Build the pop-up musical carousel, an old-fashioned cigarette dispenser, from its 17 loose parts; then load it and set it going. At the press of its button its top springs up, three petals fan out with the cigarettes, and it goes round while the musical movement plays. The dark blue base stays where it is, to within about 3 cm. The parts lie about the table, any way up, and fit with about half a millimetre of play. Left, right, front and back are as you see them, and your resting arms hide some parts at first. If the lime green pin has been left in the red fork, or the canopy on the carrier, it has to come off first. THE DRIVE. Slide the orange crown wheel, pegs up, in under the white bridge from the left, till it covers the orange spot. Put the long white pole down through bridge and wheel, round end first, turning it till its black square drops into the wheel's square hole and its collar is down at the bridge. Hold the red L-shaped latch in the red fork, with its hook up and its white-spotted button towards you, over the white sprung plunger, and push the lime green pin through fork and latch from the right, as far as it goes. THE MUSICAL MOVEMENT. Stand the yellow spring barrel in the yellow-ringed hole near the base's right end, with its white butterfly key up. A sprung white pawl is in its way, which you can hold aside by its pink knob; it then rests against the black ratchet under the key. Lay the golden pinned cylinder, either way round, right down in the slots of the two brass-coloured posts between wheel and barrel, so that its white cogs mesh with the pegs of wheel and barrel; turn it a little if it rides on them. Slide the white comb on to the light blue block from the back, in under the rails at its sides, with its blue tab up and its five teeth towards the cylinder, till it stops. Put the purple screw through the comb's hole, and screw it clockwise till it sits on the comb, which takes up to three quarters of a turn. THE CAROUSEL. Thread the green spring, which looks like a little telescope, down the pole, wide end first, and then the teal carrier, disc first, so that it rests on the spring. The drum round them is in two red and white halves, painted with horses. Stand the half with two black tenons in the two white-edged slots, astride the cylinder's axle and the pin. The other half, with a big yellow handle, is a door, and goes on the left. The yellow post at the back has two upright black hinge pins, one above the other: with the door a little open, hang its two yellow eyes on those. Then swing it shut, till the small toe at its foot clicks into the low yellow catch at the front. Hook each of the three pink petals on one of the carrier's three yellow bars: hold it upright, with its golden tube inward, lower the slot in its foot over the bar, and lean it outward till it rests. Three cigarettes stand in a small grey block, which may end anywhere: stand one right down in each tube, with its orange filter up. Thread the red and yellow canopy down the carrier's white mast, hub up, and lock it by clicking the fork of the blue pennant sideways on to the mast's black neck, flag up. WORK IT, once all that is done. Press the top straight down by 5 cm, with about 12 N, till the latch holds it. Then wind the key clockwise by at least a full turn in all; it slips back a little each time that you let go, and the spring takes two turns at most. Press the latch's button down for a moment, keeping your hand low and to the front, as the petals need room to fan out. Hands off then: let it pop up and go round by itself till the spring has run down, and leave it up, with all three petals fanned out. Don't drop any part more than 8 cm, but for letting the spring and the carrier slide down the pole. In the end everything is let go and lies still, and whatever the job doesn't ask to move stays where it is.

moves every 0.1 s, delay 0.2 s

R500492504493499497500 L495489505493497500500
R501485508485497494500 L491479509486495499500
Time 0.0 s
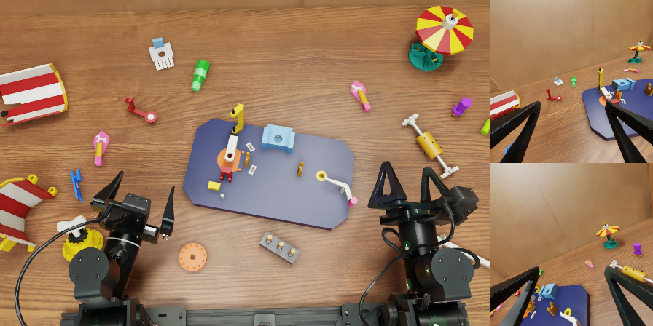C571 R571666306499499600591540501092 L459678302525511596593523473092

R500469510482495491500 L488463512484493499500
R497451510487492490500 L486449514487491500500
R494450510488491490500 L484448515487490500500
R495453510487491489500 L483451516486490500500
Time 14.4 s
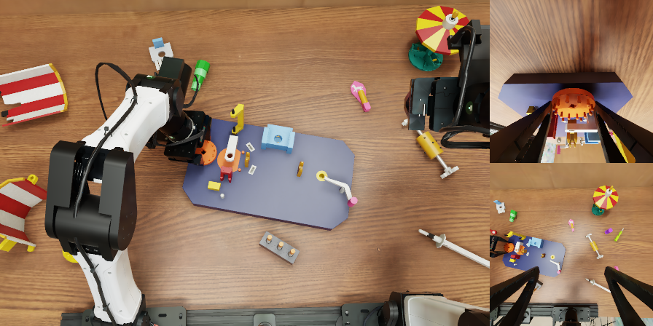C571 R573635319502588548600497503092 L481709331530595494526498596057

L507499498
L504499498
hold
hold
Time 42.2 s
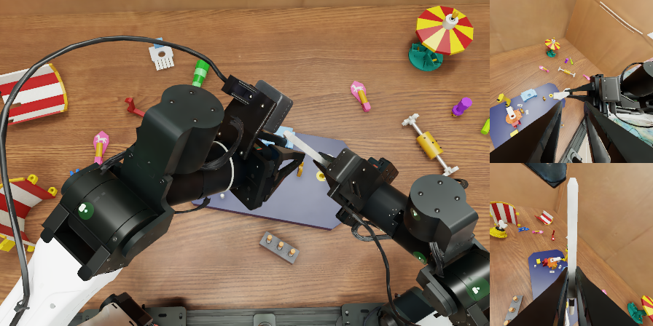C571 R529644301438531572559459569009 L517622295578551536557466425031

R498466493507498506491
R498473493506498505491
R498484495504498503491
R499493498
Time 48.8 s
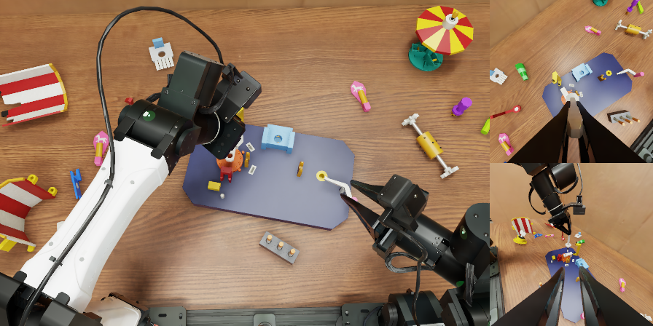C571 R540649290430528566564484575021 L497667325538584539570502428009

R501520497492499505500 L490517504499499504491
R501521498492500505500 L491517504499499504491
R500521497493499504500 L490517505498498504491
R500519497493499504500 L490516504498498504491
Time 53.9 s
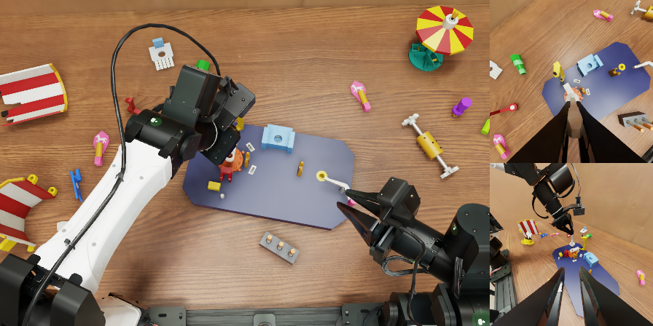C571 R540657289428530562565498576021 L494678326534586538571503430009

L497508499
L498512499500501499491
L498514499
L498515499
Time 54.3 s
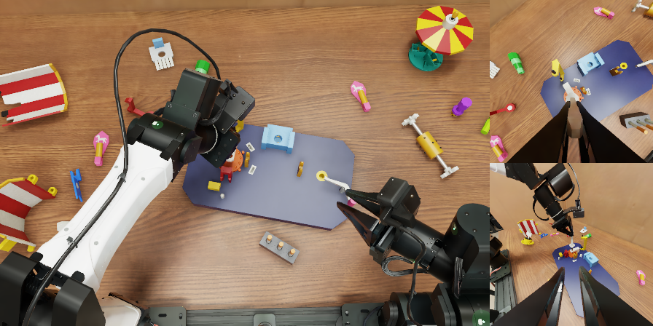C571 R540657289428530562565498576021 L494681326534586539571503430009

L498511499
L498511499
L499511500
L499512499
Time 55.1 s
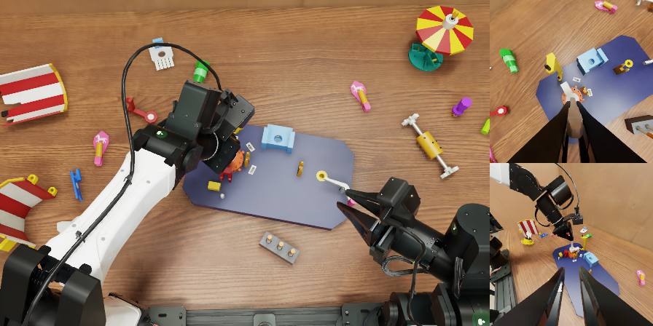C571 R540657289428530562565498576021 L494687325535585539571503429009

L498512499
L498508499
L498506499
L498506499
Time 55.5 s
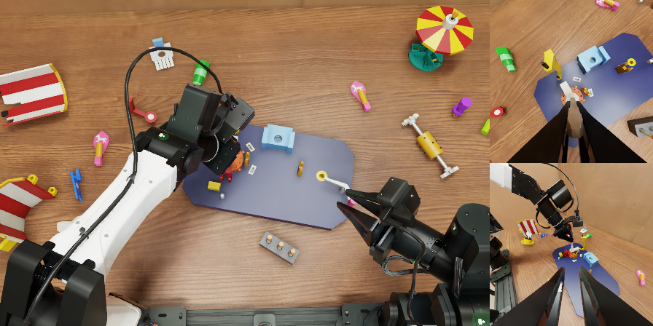C571 R540657289428530562565498576021 L494689325535585539571503429009

L498506499
L498506499
L498506499
L498506499
L498506499
L498506499499501500514
L498506499499501500513
L498506499498501500510
L498502500
L499499501
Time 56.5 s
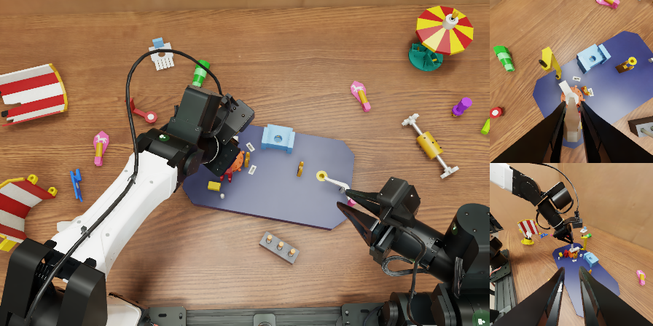C571 R540657289428530562565498576021 L494691325535585538570503429021

L499498501
R509501505497503499500 L496491497
R518502511494507498500 L493483494
R527499517492510497500 L490473491
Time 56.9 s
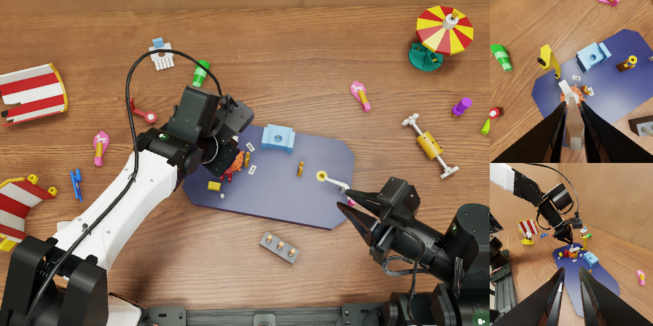C571 R541658289429532563566500575021 L494691324536586537570502429021

R530490519495511495500 L491460493504500499500
R521484514500507495500 L496461499507500498500
R522486515500507495500 L495459505508497498500
R528489518498510494500 L491459505507493498500
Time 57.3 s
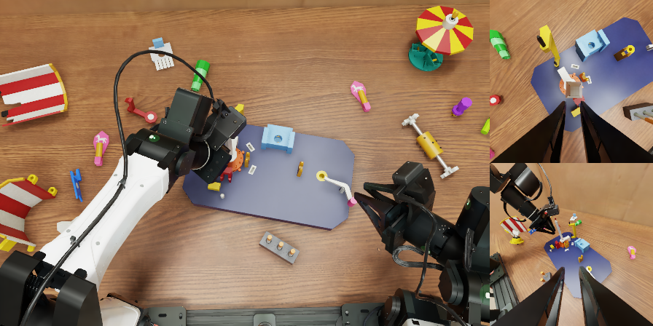C571 R551663295439544566576510564021 L490687320534588533570500429021

R524489517499508495500 L492463506506492499500
R527492518497509494500 L492461512508487499500
R531493520495512493500 L489463515507481500500
R527492518497510493500 L490468513507482500500
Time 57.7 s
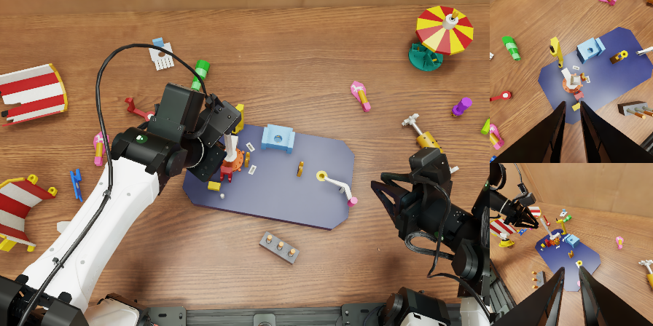C571 R558664299447552567582515555021 L488681319533587536573500432021

R529495519496511492500 L489470514507480500500
R534497521494513492500 L487473515507478500500
R530493519497512493500 L489475514507481500500
R532496519495513493505 L488478515507479501500
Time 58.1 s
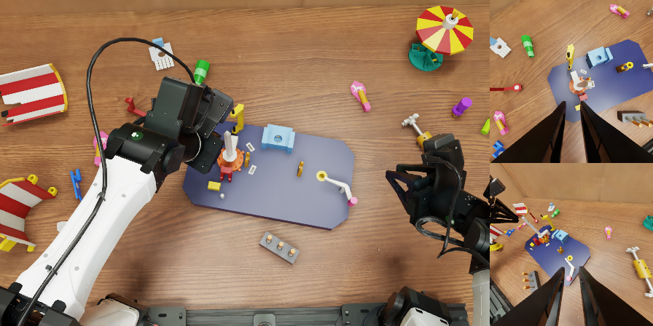C571 R567667305457561567589516543021 L485677322526587542584502445021

R535498521493515493505 L487480515507478501500
R531494520495513494500 L490481514507481501500
R534496521494515493500 L490485514507480501505
R537497523494516493500 L489488516507478501505
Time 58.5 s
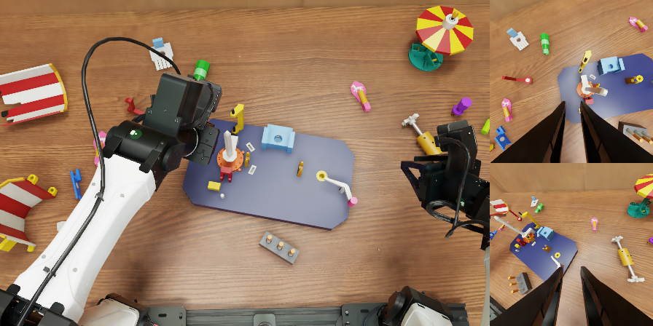C571 R576671310467570563594517531025 L482675325516586548592504462021

R533495522496514494500 L491488515506481501500
R535497521494515494505 L490491516506479501505
R538497524494516493505 L490491518507478501505
R534496522495515493500 L492490516507481501500
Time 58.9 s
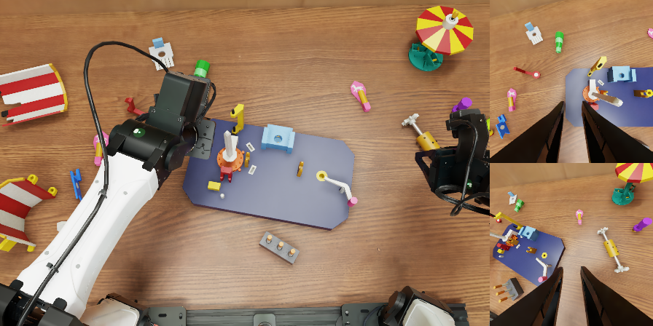C571 R584675315477578558597516518028 L479676328507586551597505478028

R536499521494516493500 L491490517507479501500
R540498523493517493500 L490490518508478501500
R535496522495515493500 L492490516508480501500
R536499521494516493506 L491492516507480502508
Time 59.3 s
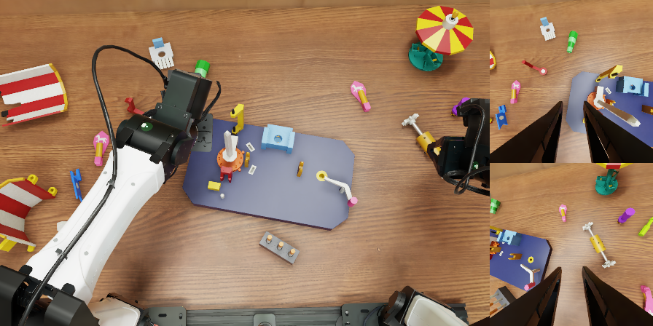C571 R594679320488585551599513503030 L476678331496585552600507496030

R539500523493517493506 L490492517508478502508
R535498521494515493500 L491491516508481502500
R536501520493516493500 L489493515507479502505
R539501521492517493500 L487493516508478502505
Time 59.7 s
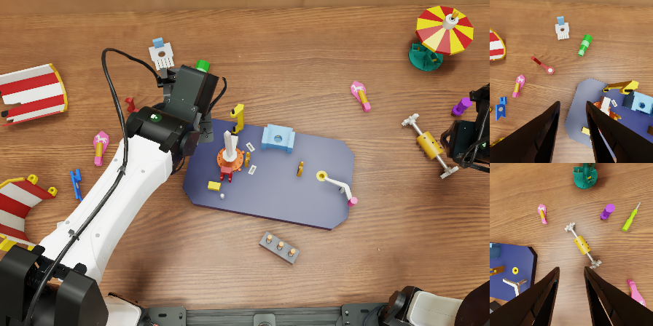C571 R603683326497591542599508489035 L473681334486585551599508514037

R536499521494515493500 L489493515507480502500
R537502520494516493500 L487495513507479502506
R539503521493517492500 L487496515508478502506
R536501521494515492500 L488495514508480503500
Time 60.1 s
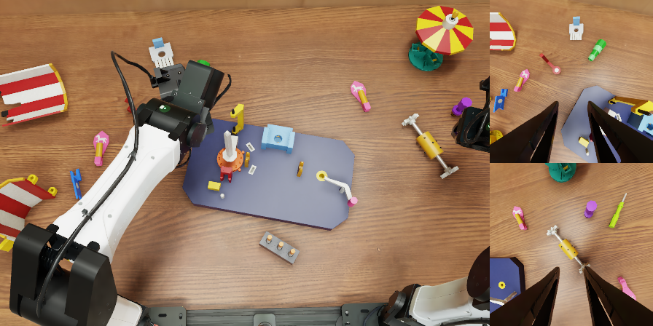C571 R611688330504595531597503476035 L471683337476584549595509531045

R537505520493516492500 L488497514507479503505
R539506521493517492500 L487497515507478503505
R537505521495516492500 L488496515508480503500
R537510519494516492500 L486498514508480503506
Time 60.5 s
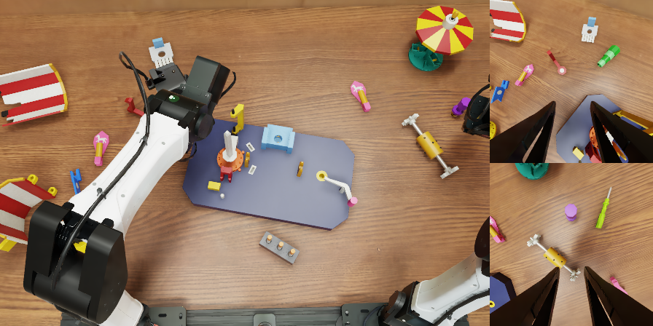C571 R620693336511597519593496464035 L469687340467583545588510547051

R537511520493516492500 L485499514508479503506
R537511521494515492500 L485500515508479503500
R534518517496513492500 L485504515508479504505
R530523513498510492500 L484506515508479504505
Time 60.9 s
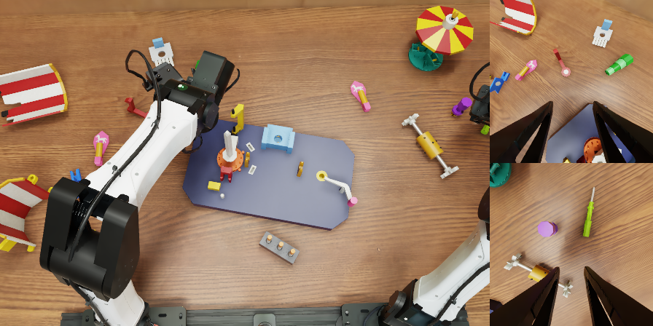C571 R629700342516598506588489453035 L467691343459582539578510561057

R528525512498509493500 L484507514508480504500
R522514511500506494500 L483514515508478504500
R516502510502505494500 L483518516508477505500
R512491509504503494500 L485516515508480505500
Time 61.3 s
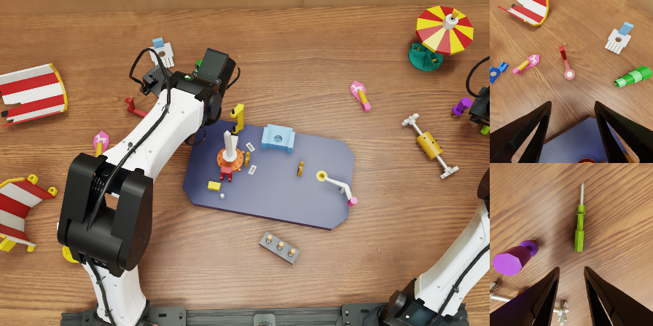C571 R635711343518598499584484448035 L464698346451581532566510575061

R511489510504503494500 L484512514508485504500
R510489508503503495500 L484505514508489504500
R509489508503503495500 L484502514508492504500
R507491507503502496500 L486501514507494505500
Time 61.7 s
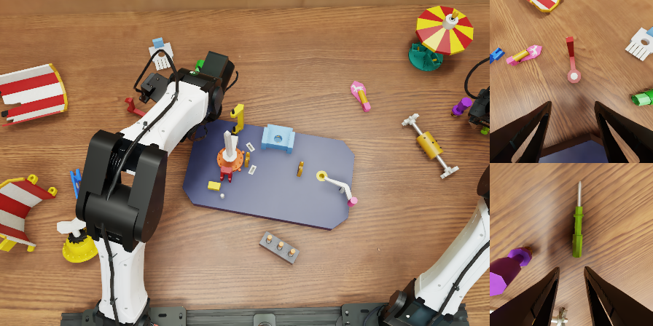C571 R636711343520598499583483447035 L460707348446581524553510584061

R505495504502501498500 L488500511506496505500
R503496503 L489501510505496505500
R502497502 L490500508504497505500
L489502507503497505500
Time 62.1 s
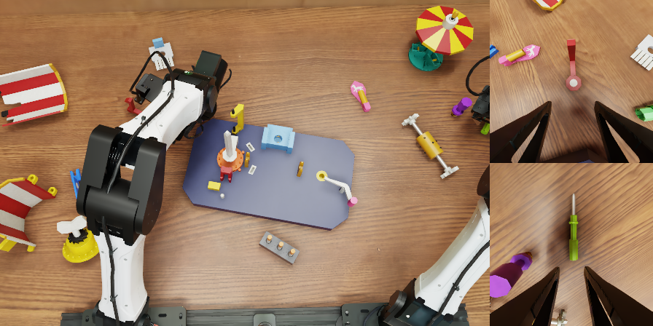C571 R638710345523597501582481445035 L458709350445580526550507586061

L489502507503497505500
L489501507503497505500
L491499505503497505500
L493497505503498505500
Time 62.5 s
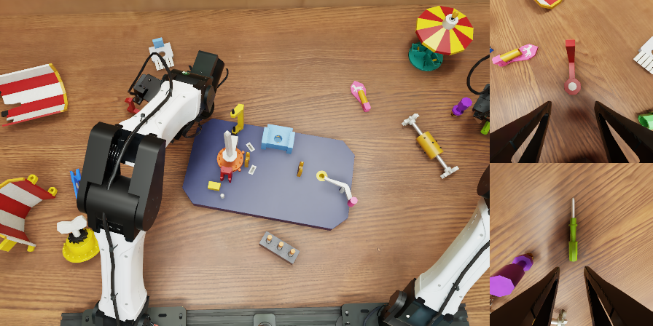C571 R638709345523597501582481445035 L456711351445580525549507587061

L494495505503498505500
L494495505503498505500
L494495505503498505500
L494495505503498505500
L495494505503498504500
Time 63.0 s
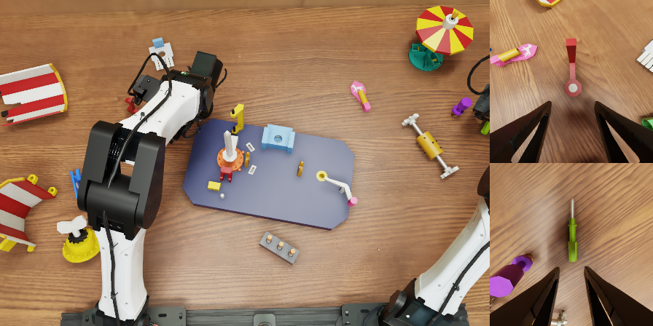C571 R638709345523597501582481445035 L455712351444579524548507587061

L497494505503499503500
L499495504
L500497502
L501498501
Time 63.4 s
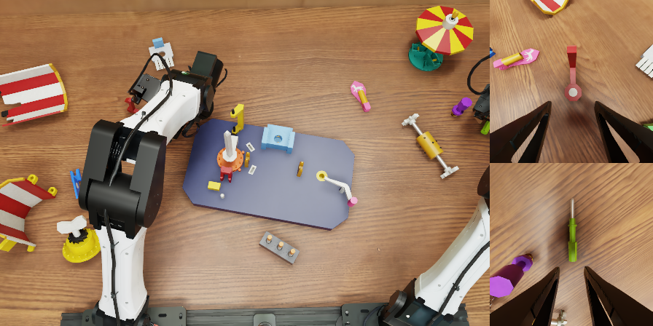C571 R638709345523597501582481445035 L454711352441577525547507588061

hold
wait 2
L497505502
L494508503500500498500
L492510501
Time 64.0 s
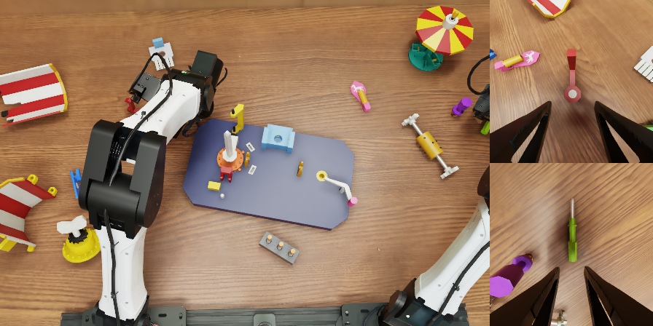C571 R638709345523597501582481445035 L454711353441576526547506588061

L491513498
L493515496496501499500
L494517494496502499500
L494516493495502499500
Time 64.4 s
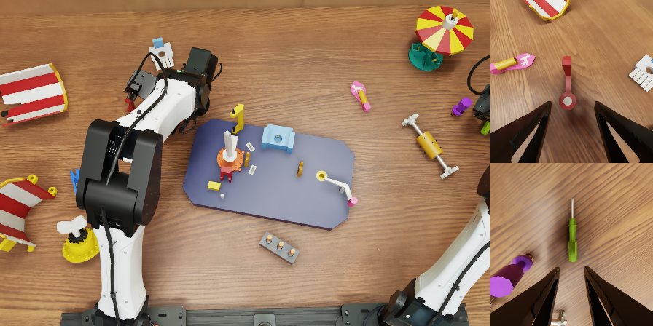C571 R638709345523597501582481445035 L452711356441576528545502589061

L494518491494502499500
L494519491494501499500
L496518490494501499500
L497517489494502499500
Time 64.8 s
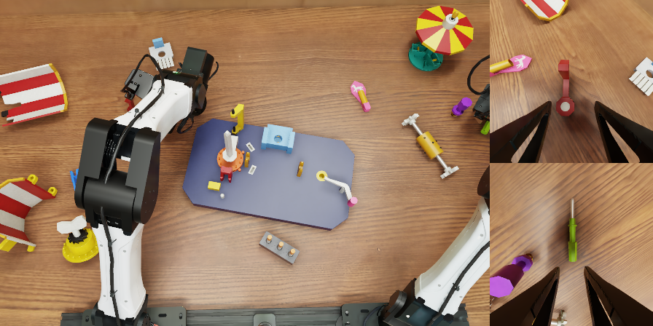C571 R638709345523597501582481445035 L450712357441575529545500589061

L498514490494502499500
L499513490494502499500
L499512490494501499500
L499512490494501499500
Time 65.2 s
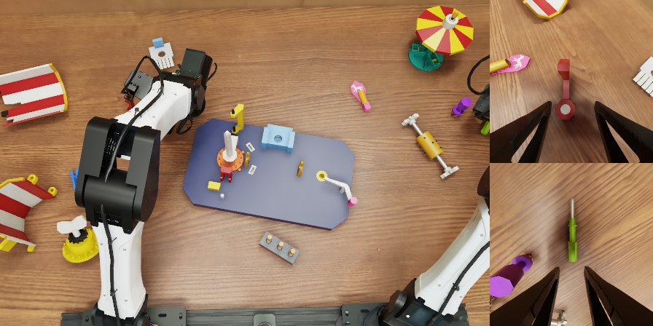C571 R638709345523597501582481445035 L450713357441575529545501589061

L499511491495501499500
L499508493497501499500
L500504496
hold
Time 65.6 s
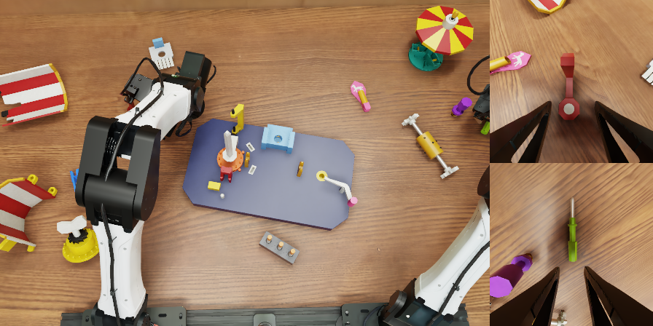C571 R638709345523597501582481445035 L449716355442577526546504589061

hold
hold
L500498501
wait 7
L500499500500500500460
L500499500500500500460
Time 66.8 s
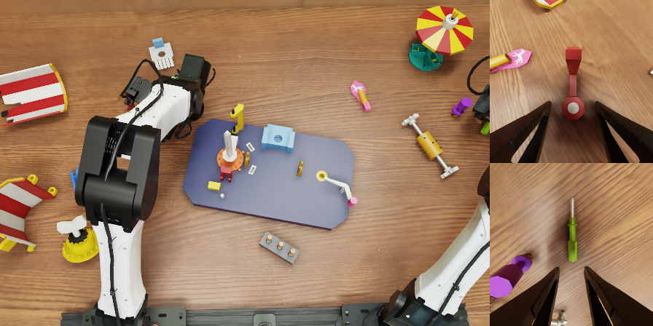C571 R638709345523597501582481445035 L449717354442577526547505588061

L500499500500500500460
L500499500500500500473
L500499500500500500473
L500499500500500500473
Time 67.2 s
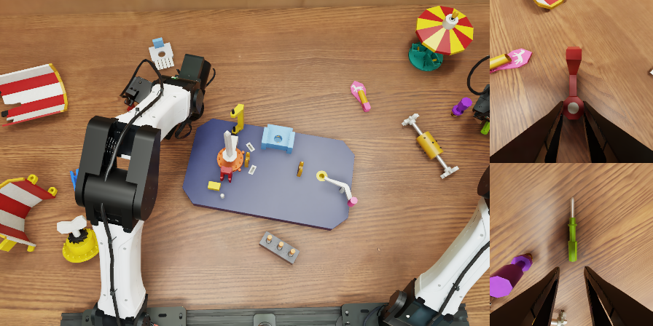C571 R638709345523597501582481445035 L449717354442577526547505588027

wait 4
R505505504503500504490
R509510507506500507490
R511513509508500509495
R508516509506500508500
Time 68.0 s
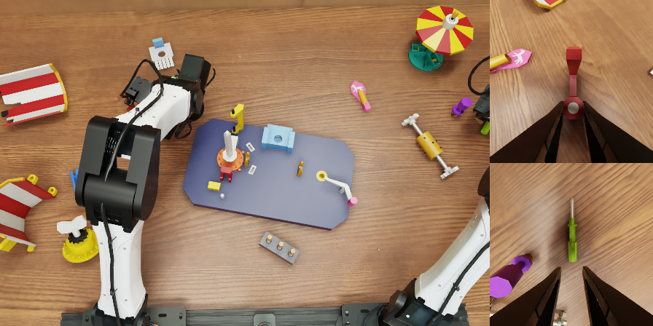C571 R640709345521598504581485444026 L449717354442577526547505588027

R503519509504499507500
R501521510502498506500
R501520509501498505500
R502516508501499503500
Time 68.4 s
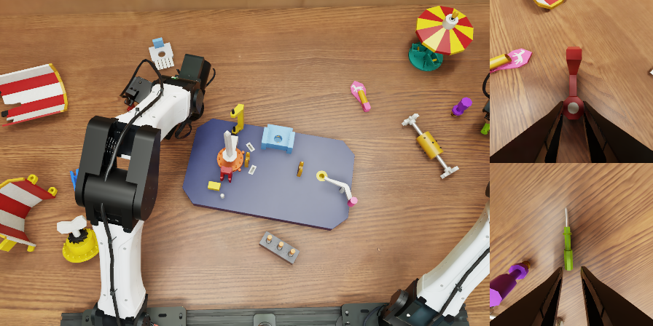C571 R642712346515598510582493443026 L449717354442577526547505588027

R503513508
R503513508
R503516506
R502516504
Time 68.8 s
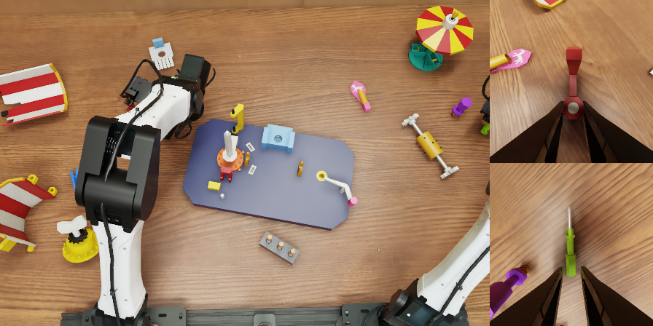C571 R642714348514598512582495443026 L449717354442577526547505588027

R501515503
R501513503
R501512503
R502512503
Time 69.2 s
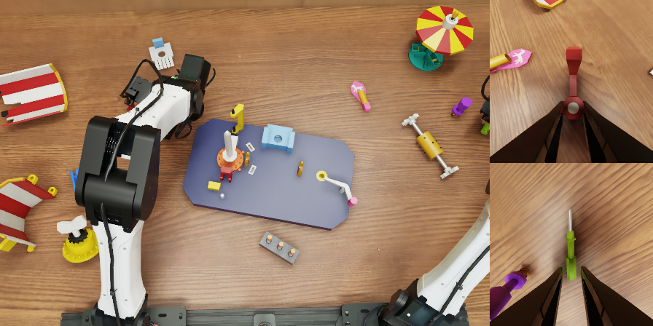C571 R642714348514598512582495443026 L449717354442577526547505588027

R502512503
R502509503
R502503503
R502498503
R501498502
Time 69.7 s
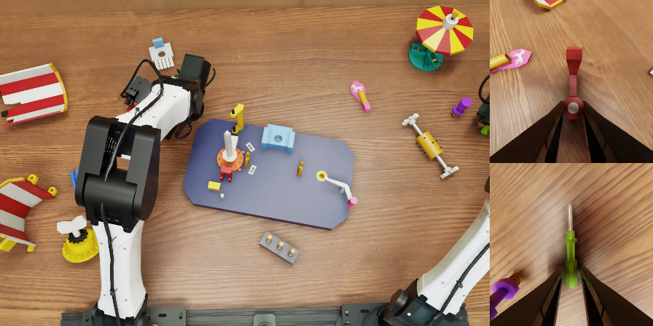C571 R642718348512599510582496443026 L449717354442577526547505588027

hold
hold
R500499500500500500495
R500499500500500500495
R500499500500500500492
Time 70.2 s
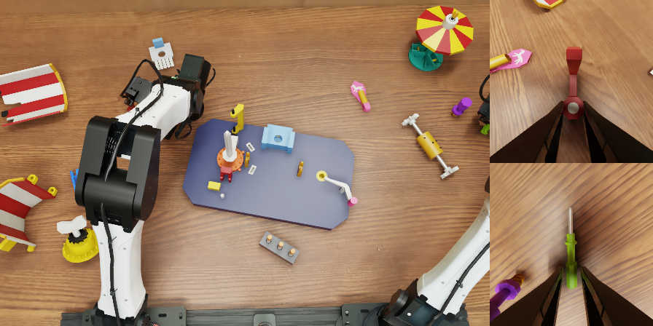C571 R643718348512599511582496443024 L449717354442577526547505588027

R500500500500500500492
R500500500500500500492
R500500500500500500493
R500500500500500500494
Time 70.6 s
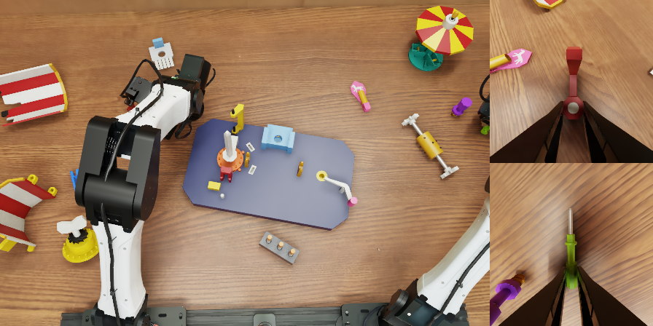C571 R643718348513599511582496443014 L449717354442577526547505588027

R500500500500500500495
R500500500500500500495
R500500500500500500506
hold
